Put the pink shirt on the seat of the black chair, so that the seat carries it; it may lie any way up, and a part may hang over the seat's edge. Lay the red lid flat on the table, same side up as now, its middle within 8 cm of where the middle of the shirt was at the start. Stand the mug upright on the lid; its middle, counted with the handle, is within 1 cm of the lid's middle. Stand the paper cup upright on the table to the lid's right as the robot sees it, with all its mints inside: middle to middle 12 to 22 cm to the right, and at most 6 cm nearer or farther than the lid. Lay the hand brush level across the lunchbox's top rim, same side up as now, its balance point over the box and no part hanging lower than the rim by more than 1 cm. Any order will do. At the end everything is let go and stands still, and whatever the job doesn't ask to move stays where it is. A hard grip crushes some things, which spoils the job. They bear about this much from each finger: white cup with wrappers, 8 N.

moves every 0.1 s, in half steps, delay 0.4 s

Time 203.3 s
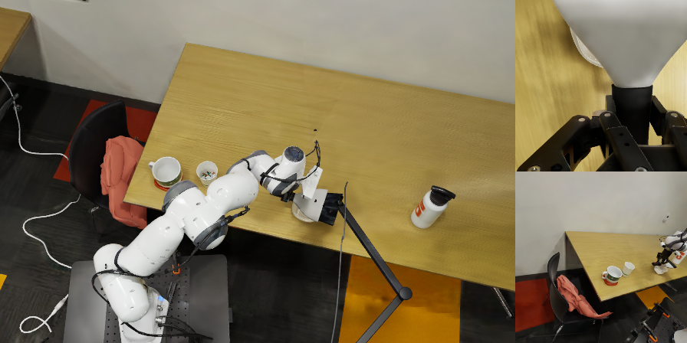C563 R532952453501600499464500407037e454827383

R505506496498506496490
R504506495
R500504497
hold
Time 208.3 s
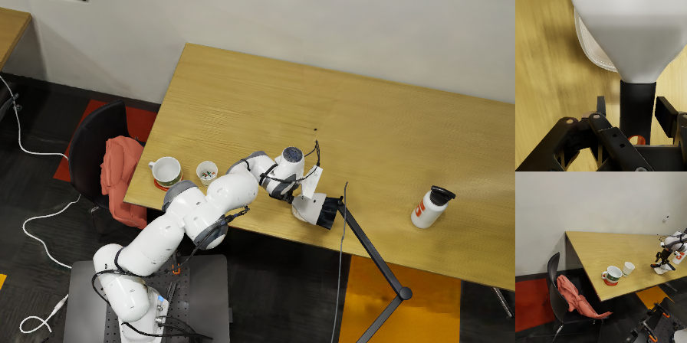C563 R534950454503600501463502407054e454827383

R479458478
R479482478495500504500
R479494478495500504500
R479496478495500504500
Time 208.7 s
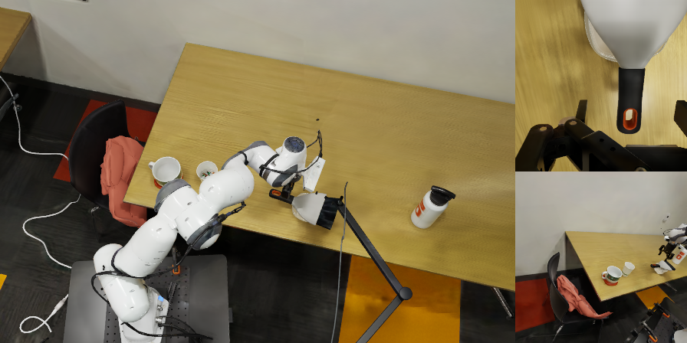C563 R534934455503600501463502407086e450820381

R480494480
R484492482
R488490486
R493490489
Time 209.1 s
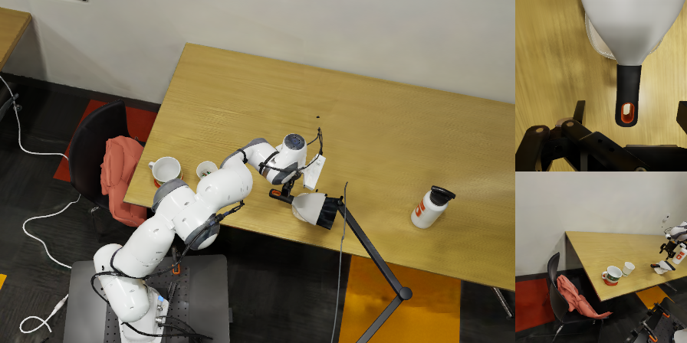C563 R534931455503600501463502407087e449818380

R496492495
hold
hold
R502504501
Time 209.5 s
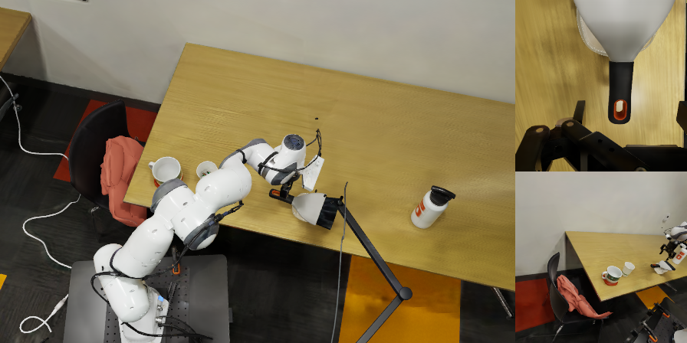C563 R532931453502600499463500407087e448817380

R503504502
R503504502
R503502502
R503502502
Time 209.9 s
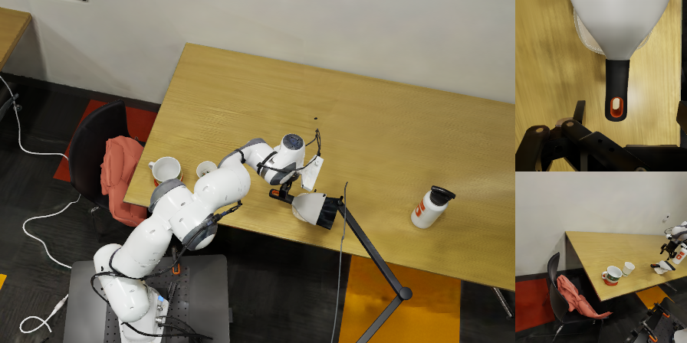C563 R531930452502600499463500407087e447816379

R503502502
R503502502
R503502502
R503502502
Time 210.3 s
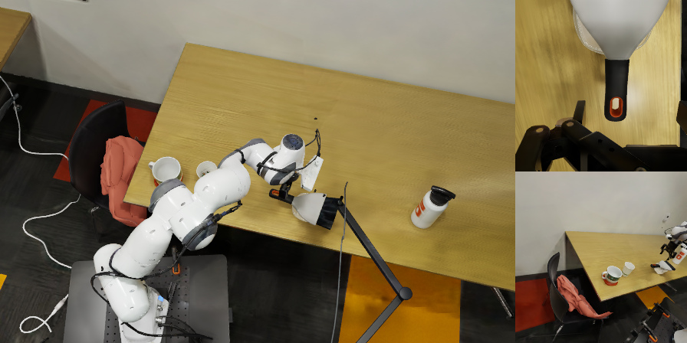C563 R531930452501600499463500407087e447816379

R503502502
R503502502
R503502502
R503502502
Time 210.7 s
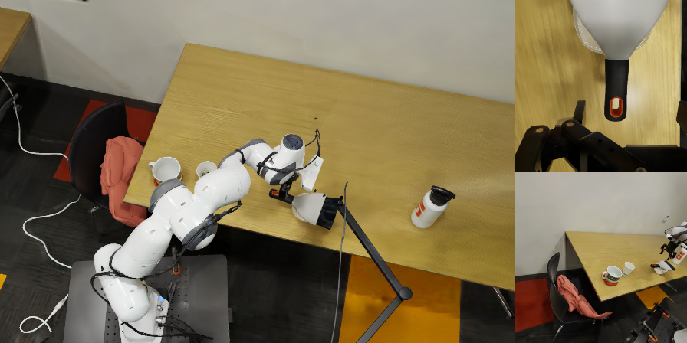C563 R531930452501600499463500407087e447816379

R503502502
R503502502
R503502502
R503502502
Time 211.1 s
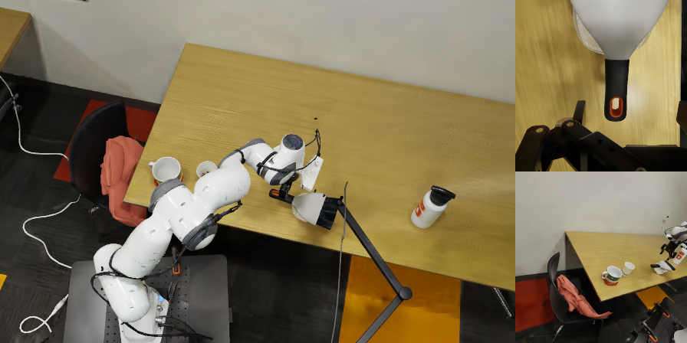C563 R531930452501600499463500407087e447816379

R505502504
done
